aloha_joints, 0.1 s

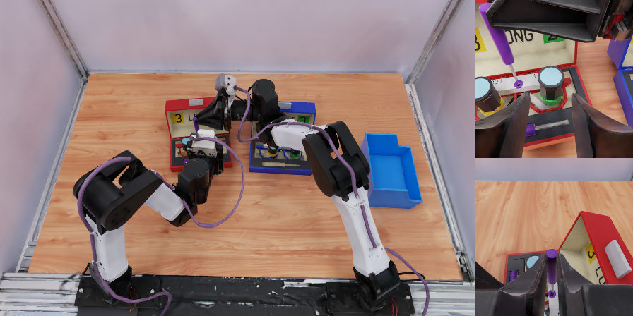R joints 31 137 94 44 -58 1, 437 125 149, 2 100 0, 100 -2 2, 11. L joints -42 109 32 69 -34 -4, 384 97 81, 99 -11 -12, -11 -99 0, 42. Camera -184 -10 942, 53 3 -85, 3 -100 -2
[-0.726, 1.901, 0.552, 1.204, -0.599, -0.074, 0.46, 0.535, 2.387, 1.644, 0.763, -1.008, 0.016, 0.12]

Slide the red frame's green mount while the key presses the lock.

[-0.726, 1.901, 0.552, 1.204, -0.599, -0.074, 0.45, 0.531, 2.408, 1.662, 0.746, -1.019, 0.015, 0.00]
